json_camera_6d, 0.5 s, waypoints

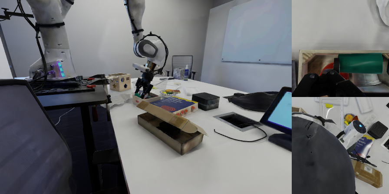R -44 -12 839, -43 89 16, -54 -40 74, 68. Camera 315, 0 -95 -31
{"arm": {"position": [-0.044, -0.012, 0.839], "rotation": [-0.723, -0.232, -0.651, -0.541, -0.396, 0.742], "gripper": 0.068}}

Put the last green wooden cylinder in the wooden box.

{"arm": {"position": [-0.043, -0.003, 0.835], "rotation": [-0.730, -0.236, -0.642, -0.550, -0.354, 0.756], "gripper": 0.069}}
